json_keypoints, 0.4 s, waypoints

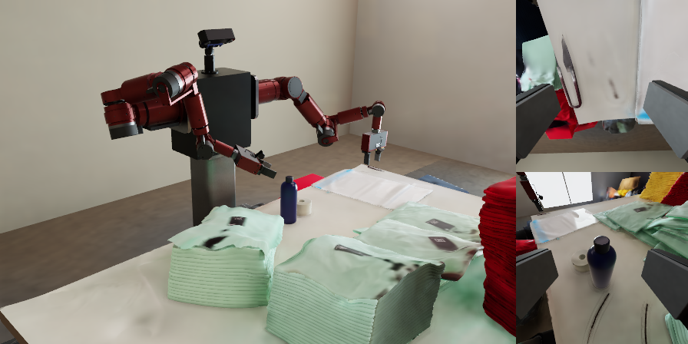R 334 21 222, 46 75 -47, 85 -52 0, 78. L 252 805 65, -3 -2 -100, 0 -100 2, 78. Camera 1621 -1190 858, -70 63 -34, 67 75 0
{"right": {"points": [278.9, -69.8, 278.3, 292.2, 46.1, 221.7, 376.0, -4.8, 222.2]}, "left": {"points": [255.6, 807.3, 185.0, 251.9, 756.4, 65.9, 252.1, 854.0, 64.2]}}

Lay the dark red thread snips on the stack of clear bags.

{"right": {"points": [279.0, -69.8, 278.5, 292.4, 46.0, 221.9, 376.1, -4.8, 222.4]}, "left": {"points": [241.7, 827.4, 193.0, 241.3, 778.6, 73.0, 241.4, 876.2, 73.0]}}
